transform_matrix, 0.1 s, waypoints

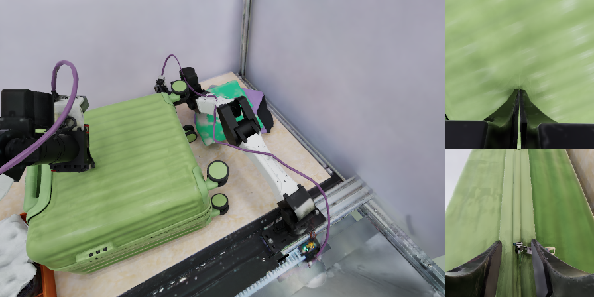R 562 -78 129, 3 100 -1, -1 -1 -100, 35. L 324 126 268, 54 -30 -79, -48 -88 0, 0. Camera -114 3 753, 52 -29 -80, -49 -87 0
right matrix: 0.999 -0.015 0.030 0.562 -0.030 -0.008 1.000 -0.078 -0.015 -1.000 -0.009 0.129; gripper: 0.035
left matrix: 0.692 -0.484 0.536 0.324 -0.382 -0.875 -0.297 0.126 0.612 0.001 -0.791 0.268; gripper: 0.000

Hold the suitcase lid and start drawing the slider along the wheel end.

right matrix: 1.000 -0.027 0.003 0.559 -0.004 -0.006 1.000 -0.075 -0.027 -1.000 -0.007 0.124; gripper: 0.034
left matrix: 0.713 -0.489 0.502 0.320 -0.401 -0.872 -0.280 0.128 0.575 -0.002 -0.818 0.253
